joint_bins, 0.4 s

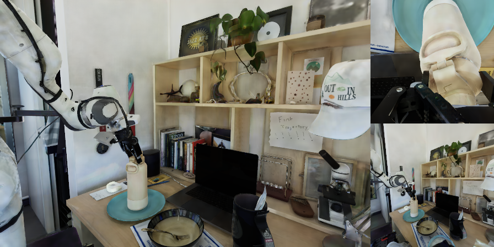R joints 3 -21 25 -154 -3 156 26, 435 202 231, 36 2 -93, -6 100 0, 68. Camera 73 -536 498, 67 74 -12, 74 -67 1

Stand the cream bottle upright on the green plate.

128 128 128 128 128 128 128 255
